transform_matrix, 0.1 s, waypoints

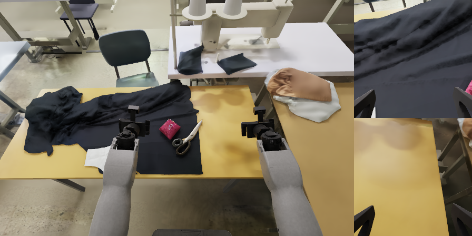R 604 -281 117, 79 -8 -61, 2 -99 15, 89. L 607 274 127, 80 4 -60, -3 -99 -11, 89. Base. Head 0 58. Camera 158 58 834, 55 3 -83, 1 -100 -3
right matrix: 0.611 0.023 0.791 0.604 0.135 -0.988 -0.076 -0.281 0.780 0.153 -0.607 0.117; gripper: 0.089
left matrix: 0.596 -0.031 0.803 0.607 -0.109 -0.993 0.043 0.274 0.796 -0.113 -0.595 0.127; gripper: 0.089
base: 0.000 0.000 0.000
head: 0.000 1.011

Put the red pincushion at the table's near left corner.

left matrix: 0.595 -0.030 0.803 0.607 -0.109 -0.993 0.044 0.274 0.796 -0.113 -0.595 0.126
base: 0.013 -0.006 0.000
head: 0.000 1.000
